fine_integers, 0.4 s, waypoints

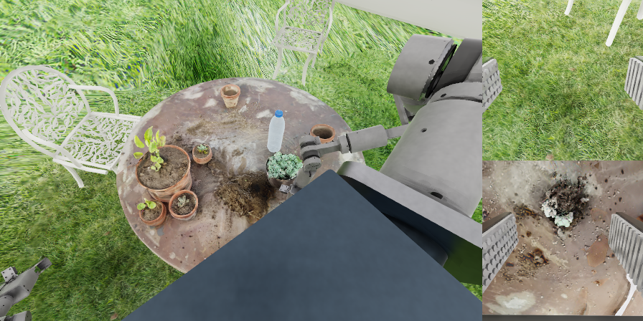R 234 -424 74, 7 -4 -100, 42 -90 6, 64. L 602 455 41, 73 2 -68, 2 -100 -1, 81. Base. Head -36 54. Camera 47 -36 921, 45 -35 -82, -59 -81 1
23404,-42420,7393,30178,6709,874,6412,60152,45480,4096,-28604,-203,-12475,8051,0,0,0,-6219,9498

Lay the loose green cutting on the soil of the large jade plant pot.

23663,-41789,7400,29957,7697,797,6636,60159,45487,4109,-28601,-209,-12474,8051,-4,-1,3,-6195,9480
